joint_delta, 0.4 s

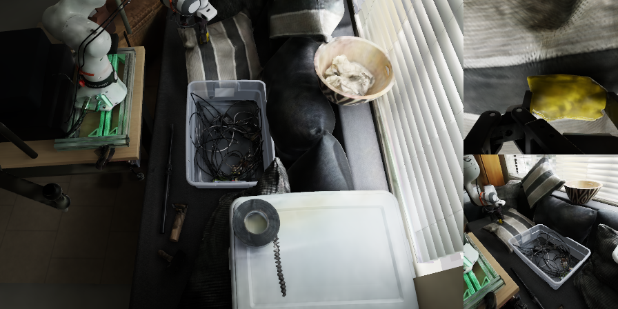R joints 54 51 -5 -111 4 163 47, 401 439 -127, 5 0 -100, 0 100 0, 75. Camera 472 -891 1128, 2 45 -89, 100 -6 -1

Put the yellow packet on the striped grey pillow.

R498516503508502520502487
